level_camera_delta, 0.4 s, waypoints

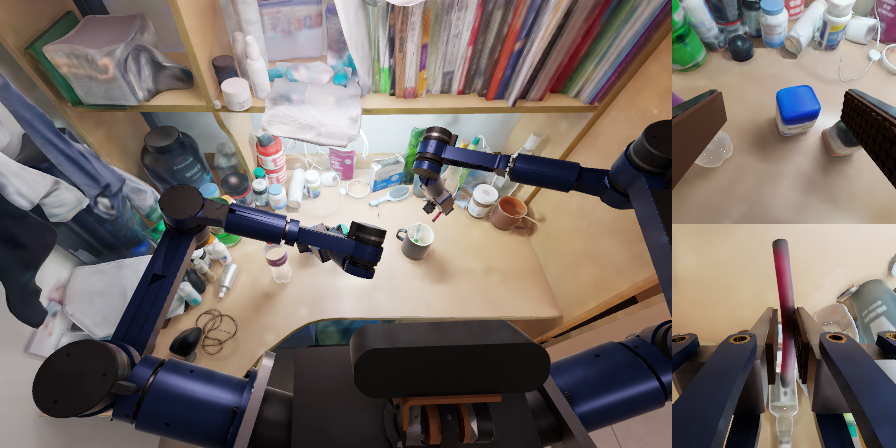R 345 800 596, 42 86 30, -56 -2 83, 10. L -65 793 496, -35 65 67, 89 0 46, 74. Camera 985, 0 83 56, 100 0 0

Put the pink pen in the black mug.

R460514458499468475490 L500500500500500500501
